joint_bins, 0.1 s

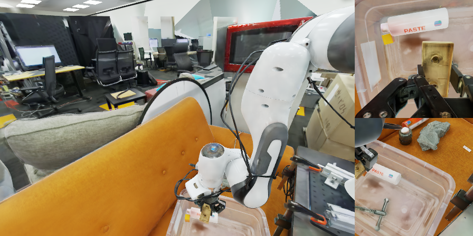R joints 25 53 3 -119 -14 172 -65, 453 258 192, -1 0 -100, -97 -24 1, 38. Camera 329 588 846, 54 -68 -49, -79 -61 -3

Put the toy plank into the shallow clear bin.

130 143 127 140 128 131 129 0
